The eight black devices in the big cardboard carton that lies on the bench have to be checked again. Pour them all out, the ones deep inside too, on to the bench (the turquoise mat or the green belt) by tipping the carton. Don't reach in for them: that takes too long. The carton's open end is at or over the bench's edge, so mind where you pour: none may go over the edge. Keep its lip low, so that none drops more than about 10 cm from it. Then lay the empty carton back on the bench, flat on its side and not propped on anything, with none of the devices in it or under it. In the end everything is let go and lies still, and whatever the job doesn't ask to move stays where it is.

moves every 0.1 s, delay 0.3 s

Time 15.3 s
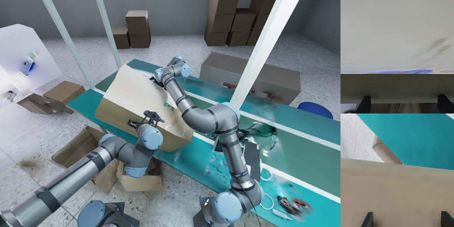C548 R465668444433563461570571494088 L458663369463564567581558489088

R507481502501500510500 L508486506502500510500
R507482503501500510500 L507486506502501510500
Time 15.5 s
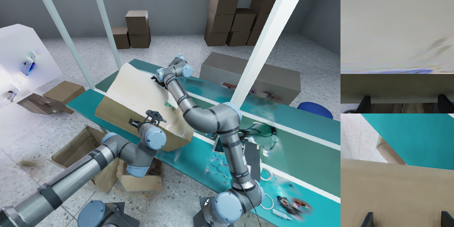C548 R466666444431561461568573495088 L459661370461563567579561489088

R508482504501501511500 L506486507502501510500
R508483504501502511500 L505487508502502510500
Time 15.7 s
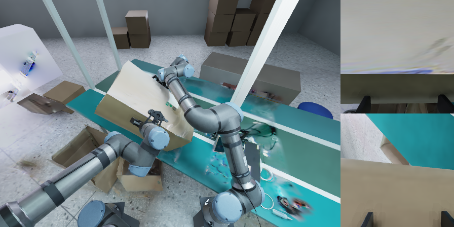C548 R467664445429559462565576495088 L460660370459561568576564489088

R509483504501502511500 L505487508502502511500
R509484504501503511500 L504488509502502511500
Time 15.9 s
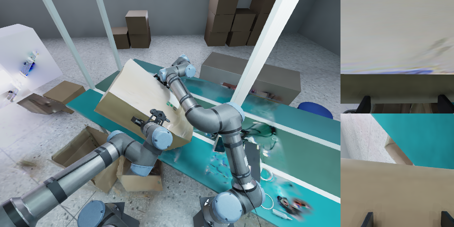C548 R468663445426556462562578495088 L461658371457558569574567489088

R510484504501503511500 L504489509502502511500
R510485504501504511500 L504489509503502510500
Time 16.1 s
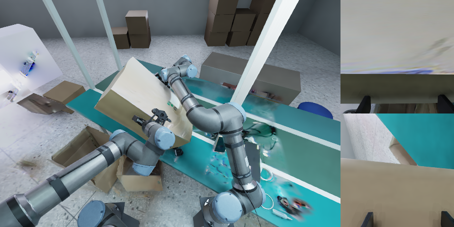C548 R469661446423553463558581495088 L462657371455556569571570489088

R511485503501504511500 L504489508503502510500
R511485503502504511500 L504489508503503510500
